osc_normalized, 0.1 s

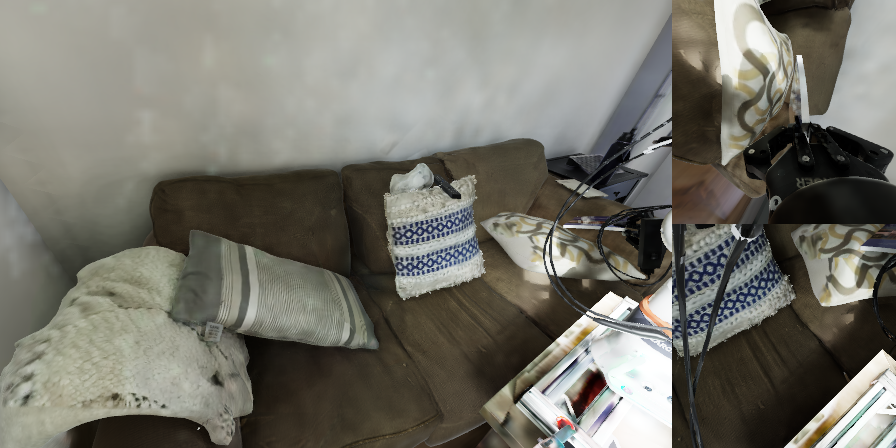R 220 -502 507, 78 -46 -43, 44 -10 89, 12. Camera 56 706 986, 71 -43 -56, -50 -87 4

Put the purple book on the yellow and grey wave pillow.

[0.053, -0.008, -0.058, 0.001, -0.036, 0.040, 1.00]
